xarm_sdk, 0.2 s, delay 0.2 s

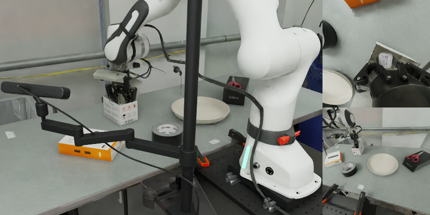R 634 129 52, -2 1 -100, 87 49 -1, 51. Camera -486 691 601, 76 -51 -41, -56 -83 0
arm.set_servo_cartesian([633.6, 128.6, 51.5, -179.3, -1.0, 119.5])
arm.set_gripper_position(518)

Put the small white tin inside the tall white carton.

arm.set_servo_cartesian([643.3, 130.7, 40.8, -179.9, 0.3, 119.1])
arm.set_gripper_position(671)
